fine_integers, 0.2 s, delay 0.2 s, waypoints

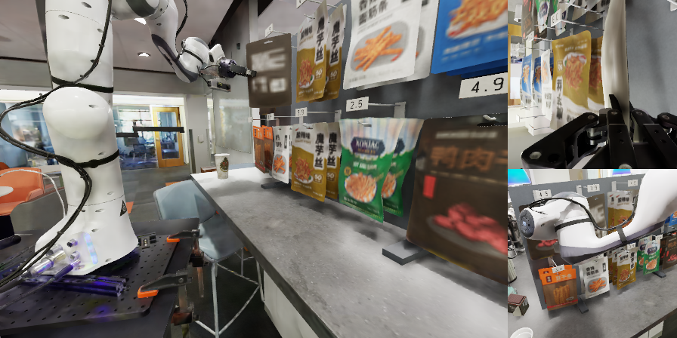R 451 369 519, 74 -60 -31, 63 78 0, 7. Camera 316 -531 291, 13 97 -19, 99 -14 -3
45051,36874,51883,6375,18008,-4650,730

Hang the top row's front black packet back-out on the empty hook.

45654,37278,51986,6423,18005,-4705,702
